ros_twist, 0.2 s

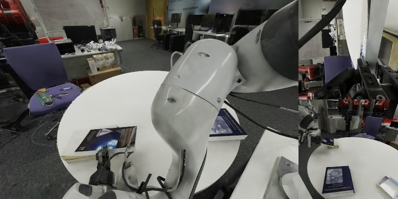R 545 440 129, 88 -41 -23, -19 13 -97, 16. Camera 228 464 562, 63 -50 -60, -64 -77 -3

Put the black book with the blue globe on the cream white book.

twist: {linear: {x: 0.202, y: 0.102, z: -0.018}, angular: {x: -0.02, y: -0.05, z: 0.20}}
gripper: {position: 0.000}
